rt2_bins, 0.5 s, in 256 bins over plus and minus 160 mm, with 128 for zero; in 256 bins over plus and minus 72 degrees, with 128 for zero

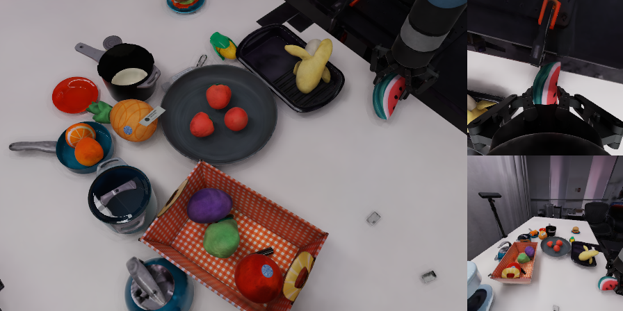R 281 150 39, 0 0 -100, -23 97 0, 49. Camera 884 314 753, -29 -34 -89, -75 66 0

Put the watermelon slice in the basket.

0 189 135 171 131 122 114 230
